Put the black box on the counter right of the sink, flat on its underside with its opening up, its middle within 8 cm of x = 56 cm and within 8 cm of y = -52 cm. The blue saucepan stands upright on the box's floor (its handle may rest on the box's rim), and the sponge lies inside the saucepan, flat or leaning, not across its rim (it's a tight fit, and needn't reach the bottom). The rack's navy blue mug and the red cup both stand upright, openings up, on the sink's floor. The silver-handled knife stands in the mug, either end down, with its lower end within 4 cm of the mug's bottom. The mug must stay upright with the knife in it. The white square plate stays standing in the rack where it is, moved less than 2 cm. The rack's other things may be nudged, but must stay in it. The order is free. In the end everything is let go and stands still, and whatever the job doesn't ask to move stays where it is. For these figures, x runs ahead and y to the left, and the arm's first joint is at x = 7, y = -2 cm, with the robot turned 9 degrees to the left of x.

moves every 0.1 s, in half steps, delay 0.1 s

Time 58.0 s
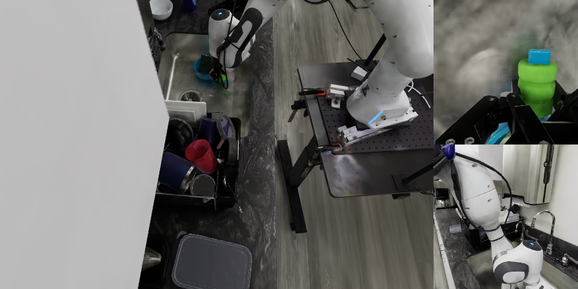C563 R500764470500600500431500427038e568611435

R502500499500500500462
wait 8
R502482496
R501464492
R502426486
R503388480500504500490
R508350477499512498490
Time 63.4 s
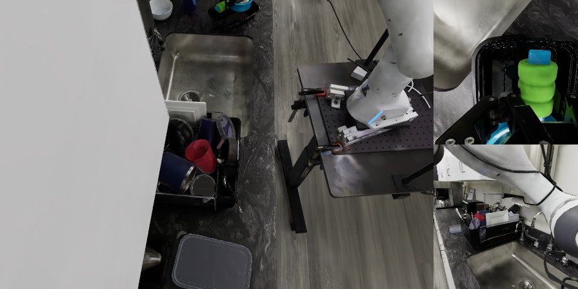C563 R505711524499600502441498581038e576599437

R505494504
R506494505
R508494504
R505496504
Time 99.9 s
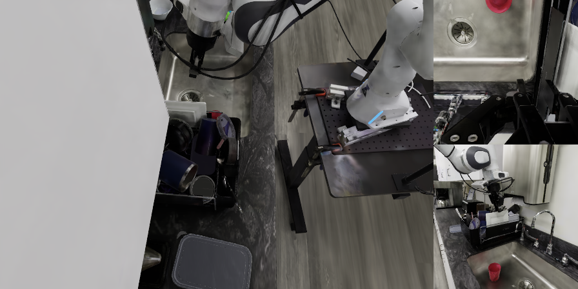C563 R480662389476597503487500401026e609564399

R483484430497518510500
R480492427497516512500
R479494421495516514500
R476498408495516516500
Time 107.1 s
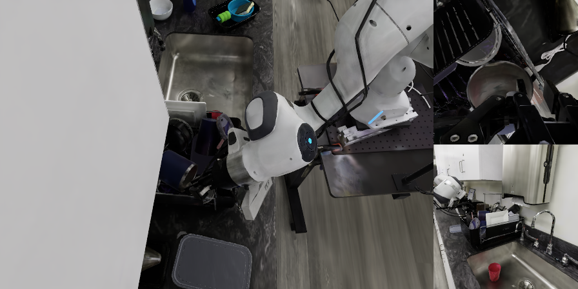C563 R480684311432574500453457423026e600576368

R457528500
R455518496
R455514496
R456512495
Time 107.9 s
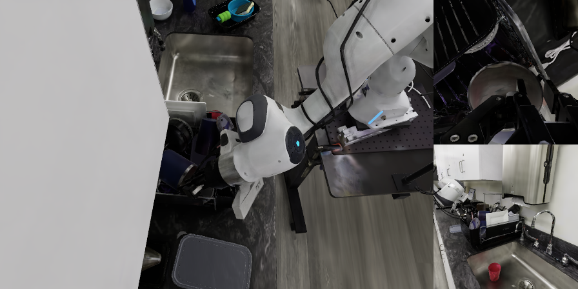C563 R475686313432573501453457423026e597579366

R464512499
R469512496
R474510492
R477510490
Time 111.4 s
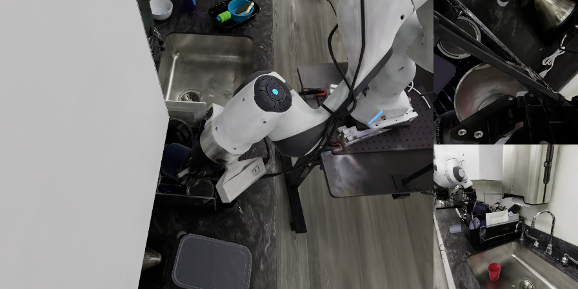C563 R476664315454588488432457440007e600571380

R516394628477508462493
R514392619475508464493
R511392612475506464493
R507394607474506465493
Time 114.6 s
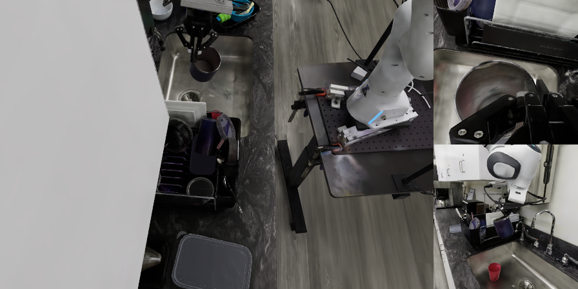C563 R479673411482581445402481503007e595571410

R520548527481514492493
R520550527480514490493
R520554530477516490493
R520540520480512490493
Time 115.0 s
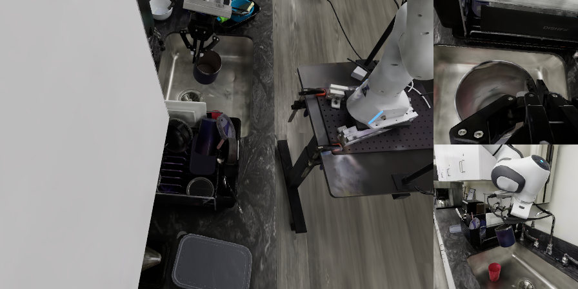C563 R480681418480578441402483511007e591574413

R521542522478512491493
R520542523476514491493
R516546528473516490493
R514534519476512491493
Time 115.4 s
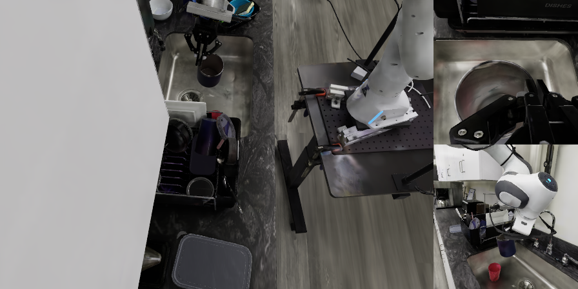C563 R482692424477575437403487520007e586578417

R511538522476512491493
R508540521476512491493
R506548525474514492493
R508534517477510492493
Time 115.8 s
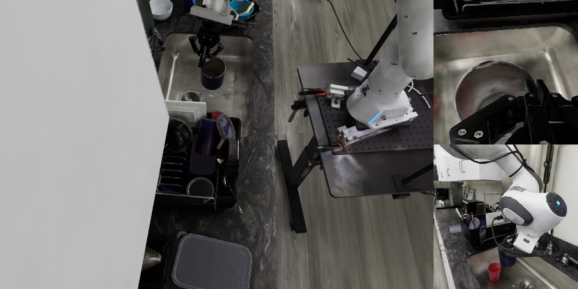C563 R484701431474570434404492529007e582584422

R505542514480508493493
R503548508481506494493
R502556506481508494493
R502542499481506494493
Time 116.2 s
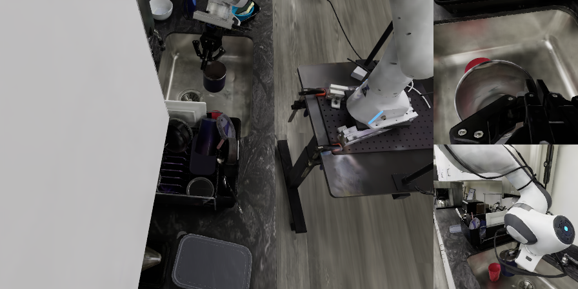C563 R485714437472567431406496534007e576592427

R500548493482504496493
R498552487485502496493
R495556484486500498493
R494544482487500500493
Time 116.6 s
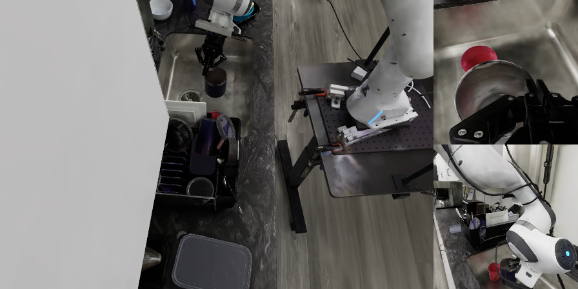C563 R485724438472566430407498536007e573598430

R494540482489500498493
R492532483490500500493
R492524483492500499493
R492518483492500499493
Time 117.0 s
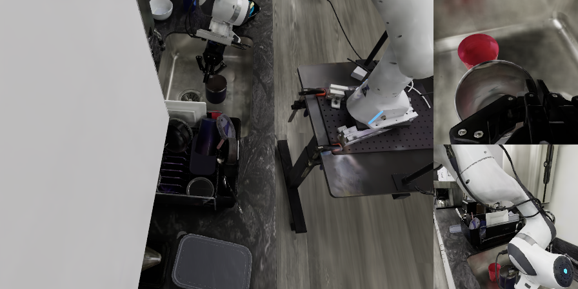C563 R486733438472565429406499535007e570605432

R492512483492502499493
R492506483492502499493
R494502485493502500493
R494500485494502499493
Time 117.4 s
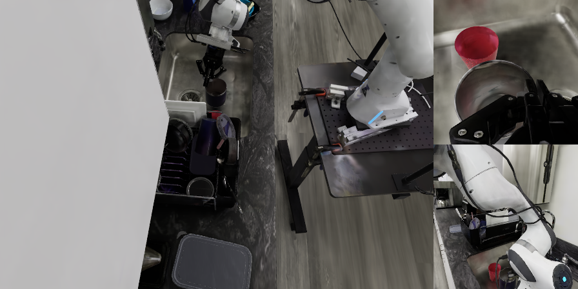C563 R485738438472564428406499535007e568609433

R494498485494502499493
R494498485494502499493
R495494484493502498493
R495488484493502498493
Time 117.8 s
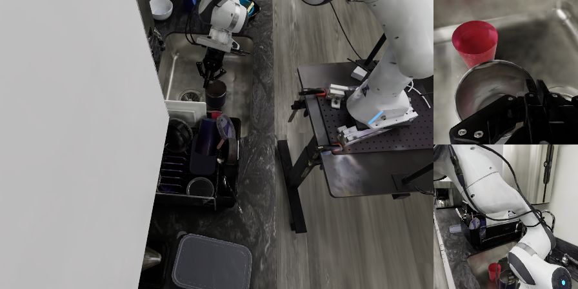C563 R485740438472564429406499535007e567610433

R495484484492502499493
R495480484492502499493
R495478484492502499493
R495478484492502499493
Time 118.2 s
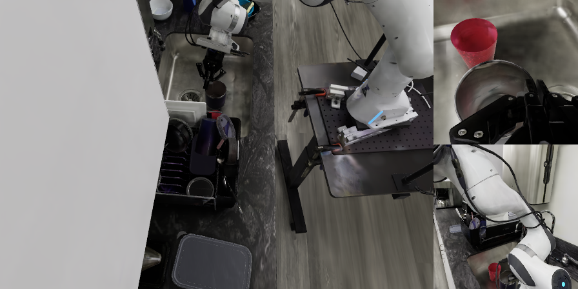C563 R485741438472564429407499535007e567611433

R498480484493500498493
R500480487493500498493
R503484490
R504486495
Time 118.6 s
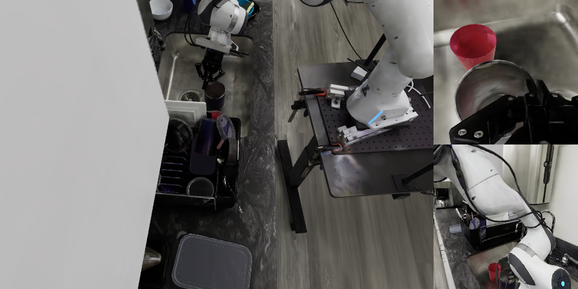C563 R484739436472562427406500535007e567611434

R504490499
R504494499
R504496499
R506500498
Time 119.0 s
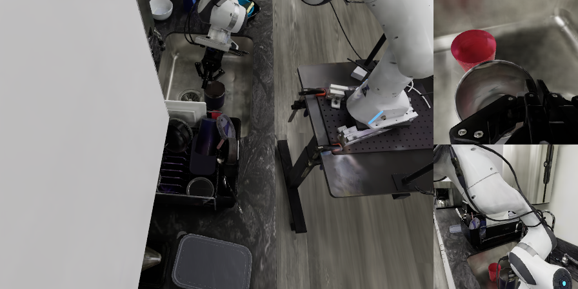C563 R484738436472562426407500536007e568611434

R506502498
R506502498
R506502498
R506502498
R504500499
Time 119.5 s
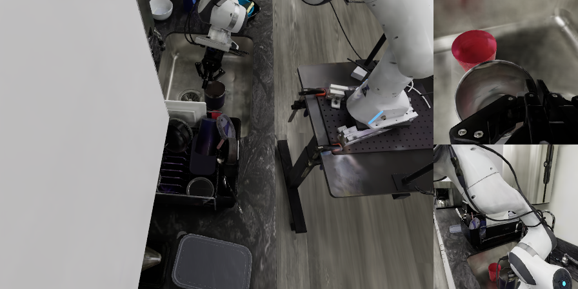C563 R484738436472562426407501536007e568610434

hold
hold
hold
hold
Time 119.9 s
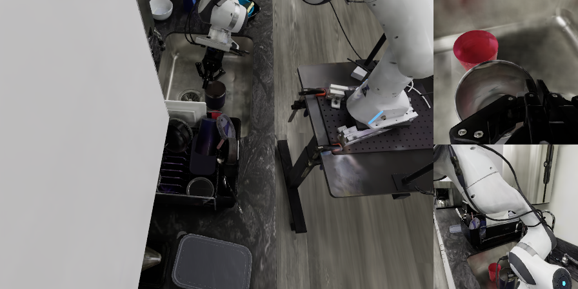C563 R485738436472562426407501536007e568610434

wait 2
R500510500
R500516500
R498528501
R497536502
R495540504
R494544505
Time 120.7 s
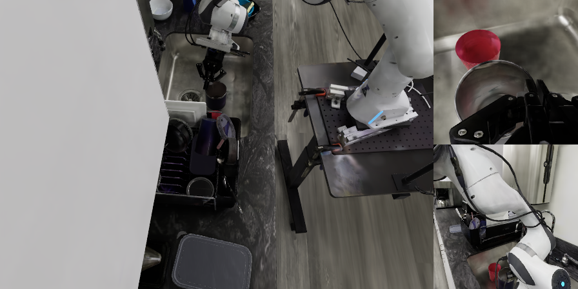C563 R486739435473562426407502536007e568611434

R490540507
R487538510
R483538510504502505493
R481538512504502505493
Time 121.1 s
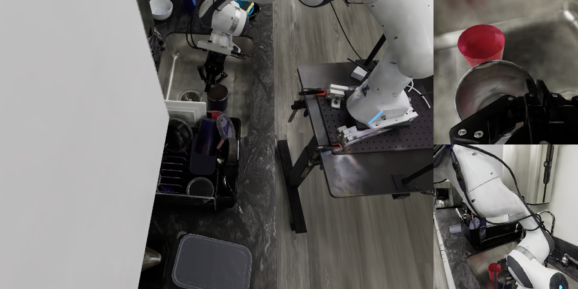C563 R487742435474562426407503535007e567612434

R481534512504502505493
R481530512
R481524512502502506493
R480522510502502506493
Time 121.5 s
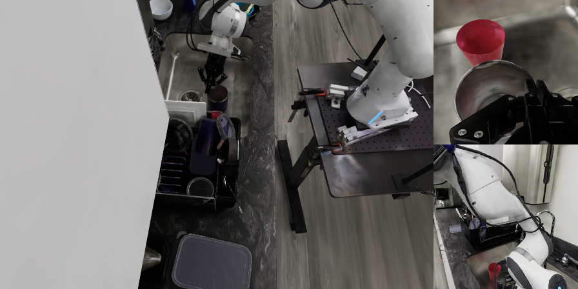C563 R487744435474563426407503535007e567613434

R480520510502502506493
R480520510502502506493
R482518509
R486516508
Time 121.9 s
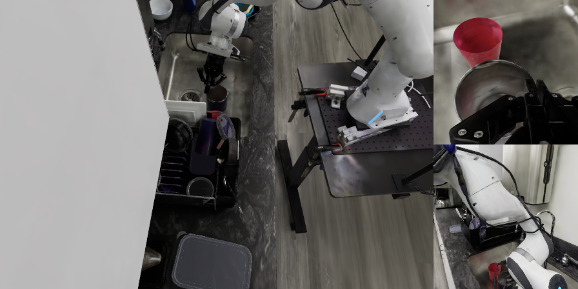C563 R486745435473563427407502536007e566614434

R494516505
R498514504
R503514500
R504514499
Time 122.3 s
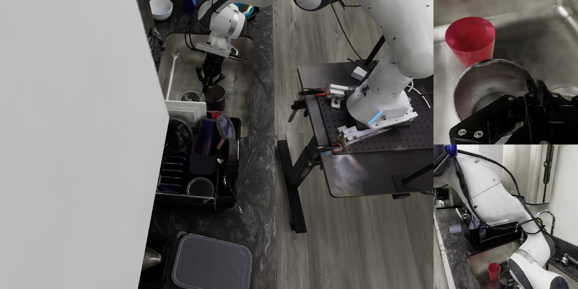C563 R484745436471562427407500536007e566615435

R507514500
R507514500500500497519
R507514500500500497519
R507512500500500497518
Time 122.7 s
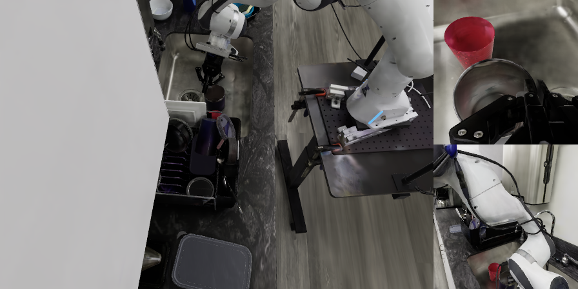C563 R484746436471562427407500536017e566616435

R506506498500500497508
R502496499
R501494502
R503494500
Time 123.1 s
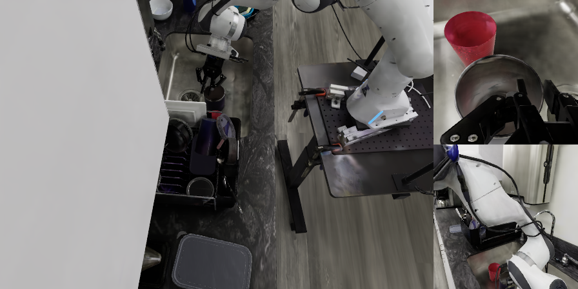C563 R484748436472562427407500536026e566617435

R503494500
R503494500
R503494500
R503494500
R503494500
R503494500
R502494499
R503496498
R505498496
R506500495
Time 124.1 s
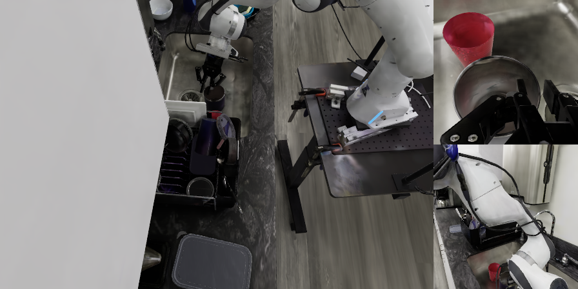C563 R484747437471562427407500537026e566616435

R506500495
R506500495
R505500496
R503500498
hold
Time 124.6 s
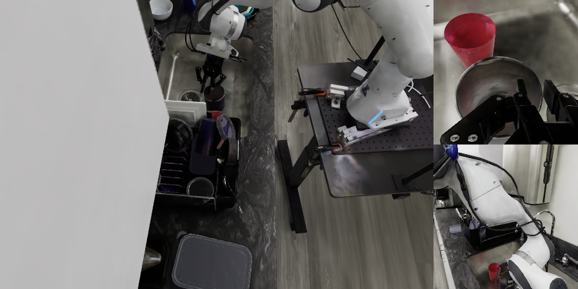C563 R484747436472562427407501537026e566616435

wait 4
R502484503
R502468506
R505434506
R506404505
R510380487503496500518
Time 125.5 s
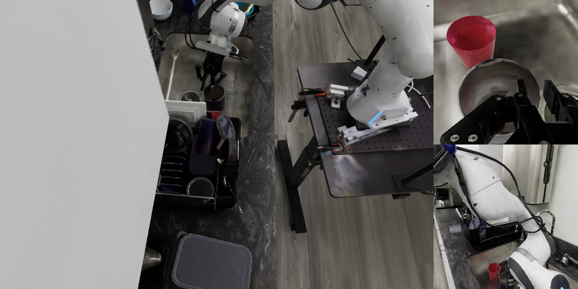C563 R484739438472564428407500537027e568609433

R516364468506492501518
R520356443512490499515
R524354425514488499505
R527356415519488498500
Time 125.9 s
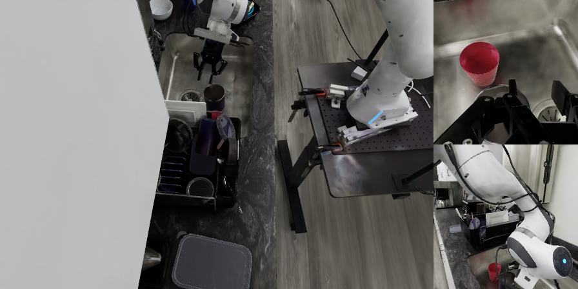C563 R485719431476567430405499531044e575595426

R527360415522488499500
R527362420522490499500
R527364422522490499500
R528364427520490500500
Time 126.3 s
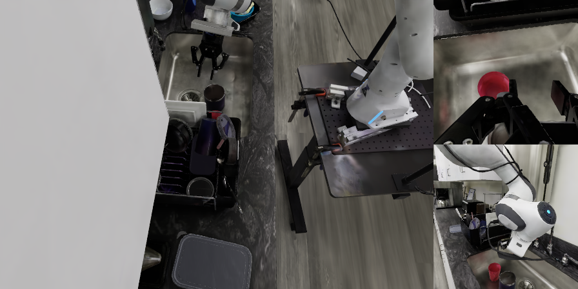C563 R487701420481574435403497525044e584581417

R524364429521490502500
R524368425521490502500
R521370422521490502500
R521378412523490500500
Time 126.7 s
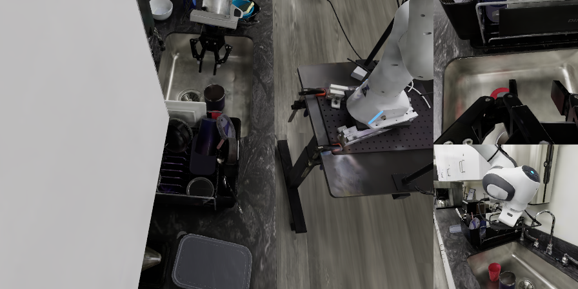C563 R491679406487581443402496517044e599569409

R521384404524488502500
R521398392527488502500
R521408384527486502500
R519430388524488502500
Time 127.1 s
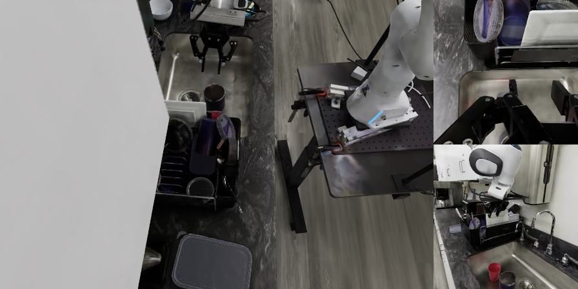C563 R494665392491587452401495510044e610564405

R515448399521488502500
R511462412518490501500
R504476442514494502500
R501482442514494502500
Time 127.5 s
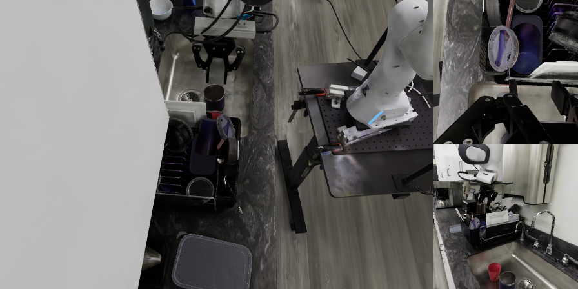C563 R498658376494592462400495503044e617561402

R502486433514492502500
R505486419516490501500
R500486430511492502500
R498488427512494503500
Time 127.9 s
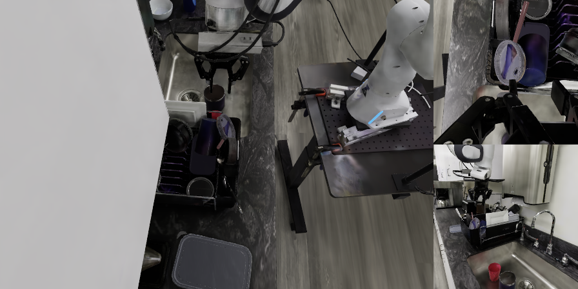C563 R501657365496595468400495498044e618561400

R496490425512492503500
R498490414514492502500
R494490429511492502500
R491492424511492502500
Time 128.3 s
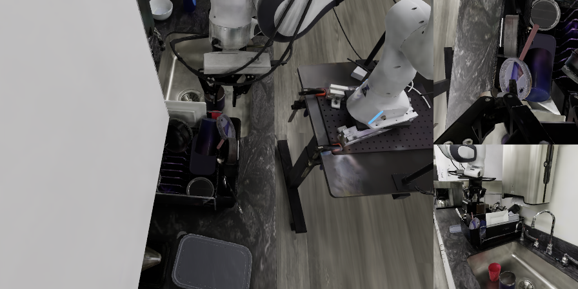C563 R504657355497597474400495494044e619561398

R491496422511492502500
R490498410513492500500
R486500425510492500500
R486502418512492499500
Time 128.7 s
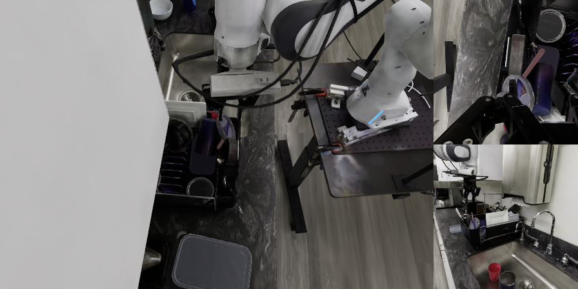C563 R507656345497598481401495490044e618561396

R487504415513492498500
R489504406515490496500
R490502420511492494500
R492502419511492494500
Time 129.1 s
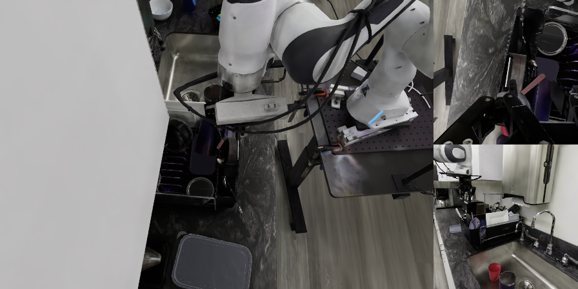C563 R508657333497599487401495486044e616562393

R492502416512492496500
R495502406514490495500
R493502420511492494500
R492510416511492494500
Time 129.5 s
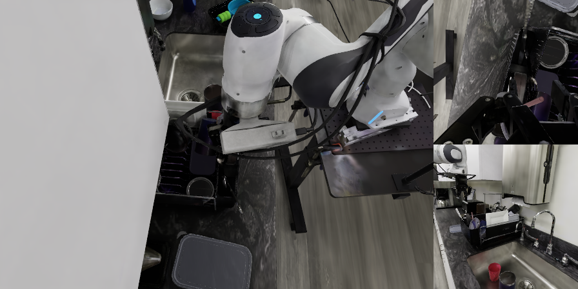C563 R511657321497600494402496481044e611564388

R491516414511494494500
R492520409511494494500
R490518420508494494500
R487522430505496494500
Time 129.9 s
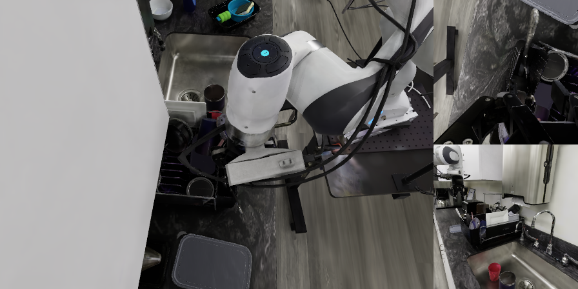C563 R512659312497600498402497479044e608567384

R483524440504498495500
R483526448
R485524454
R488522457
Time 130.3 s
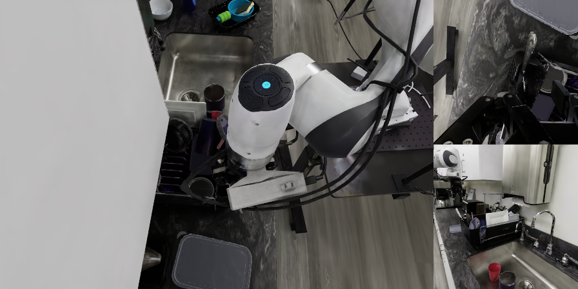C563 R512662305498600500402498478044e604569380

R487518462
R486514465
R486512468
R486512468
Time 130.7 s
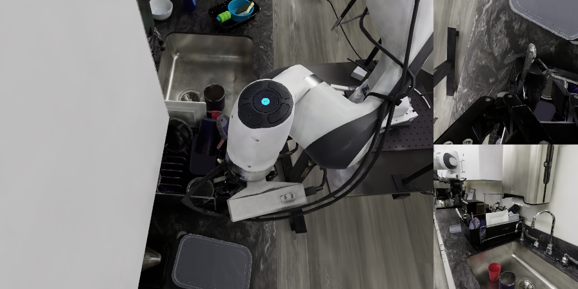C563 R512664302498600500402498478044e603571378

R488514467
R486512471
R486510475
R486506481
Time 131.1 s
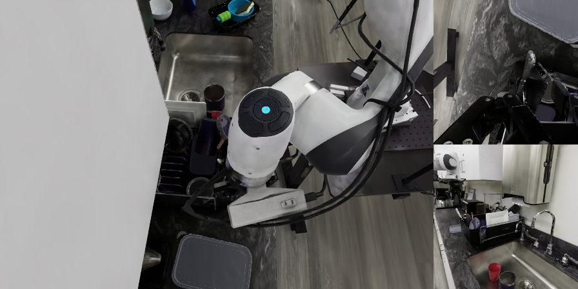C563 R512666300498600500402498478044e602571377

R485504484
R485504484
R485504484
R489504486
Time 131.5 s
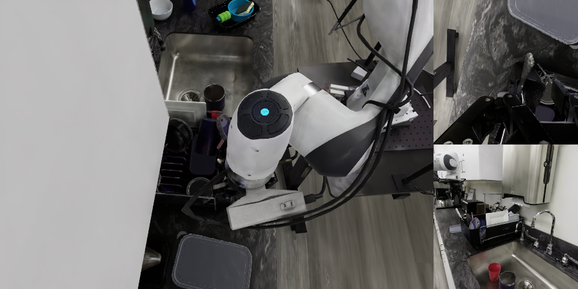C563 R512666299498600500402498478044e601572376

R493504490
R495500496
hold
R500496503
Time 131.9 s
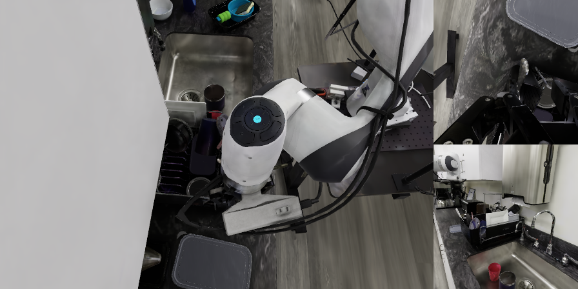C563 R510666297499600500402499478044e599574375

R502496503
R502498503
R504500502
R504500502
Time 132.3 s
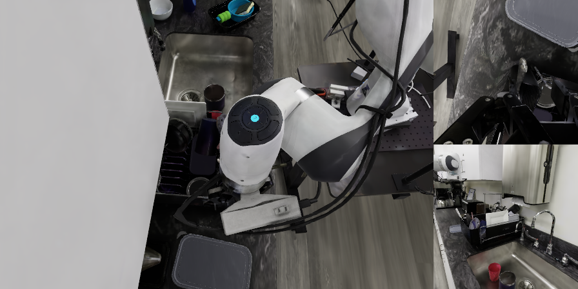C563 R510666298500600500402500478044e599574375

R504500502
R504500502
R504500505
R504500505
R504500505
R502500503
R504500502
R504498502
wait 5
